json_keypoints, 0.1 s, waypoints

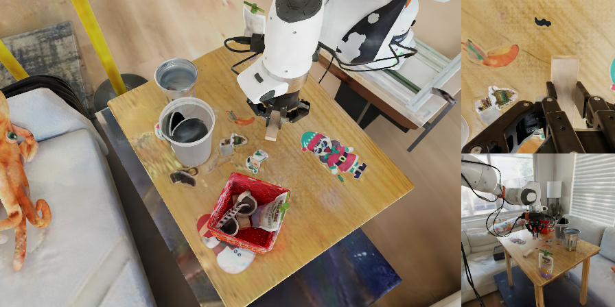R 616 68 62, -1 -2 -100, -57 82 -1, 25. Camera 985 340 775, -30 -35 -89, -75 66 -1
{"arm": {"points": [617.6, 70.7, 182.1, 629.2, 49.9, 62.4, 603.7, 87.0, 61.9]}}

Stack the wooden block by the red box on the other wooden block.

{"arm": {"points": [558.2, 44.7, 191.2, 562.0, 36.1, 71.1, 552.4, 53.6, 71.2]}}
